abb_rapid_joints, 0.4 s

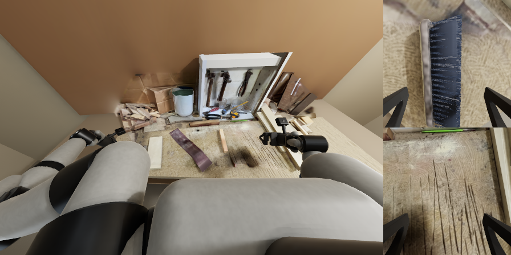R joints 25 28 36 -140 18 71 -26, 453 -381 153, 69 1 -72, 0 -100 -1, 89. L joints 9 71 11 -93 6 27 -65, 433 517 78, 20 -19 -96, -68 -73 1, 89. Torso joints 680. Base. Camera 63 63 646, 70 0 -72, 0 -100 -1
T_ROB_R: MoveAbsJ [25.4,27.6,36.4,-140.2,18.1,71.1,-25.5], vmax, fine, tool0;
T_ROB_R: g_MoveTo 88.8;
T_ROB_L: MoveAbsJ [8.9,70.8,10.7,-93.1,6.2,27.4,-65.2], vmax, fine, tool0;
T_ROB_L: g_MoveTo 89.1;
Set_torso [680.0];
Set_base [0.0,0.0,0.0];

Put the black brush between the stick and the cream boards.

T_ROB_R: MoveAbsJ [26.3,30.1,38.9,-139.0,22.4,69.7,-25.3], vmax, fine, tool0;
T_ROB_R: g_MoveTo 90.0;
Set_base [-0.3,0.0,0.0];
